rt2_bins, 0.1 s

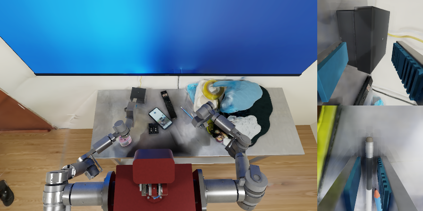R 448 -313 13, 1 0 -100, -50 87 0, 18. L 584 130 82, 89 -12 -44, 44 -5 90, 46. Camera -36 -6 1311, 44 -2 -90, -2 -100 1

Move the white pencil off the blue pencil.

0 128 128 127 128 128 128 200 128 128 128 128 128 128 98
